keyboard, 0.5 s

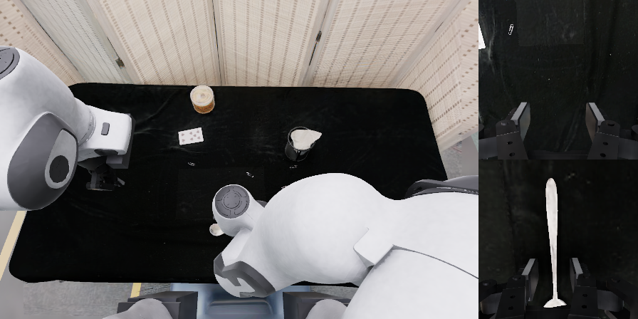R -20 826 135, 0 100 0, -1 0 -100, 30. L -269 530 218, -1 100 6, -1 6 -100, 51. Camera 849, -1 91 41, 100 1 0

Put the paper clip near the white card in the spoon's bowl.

R> d31 r30 w7 q1 z4 L> d18 f54 w29 k1 e5 x18
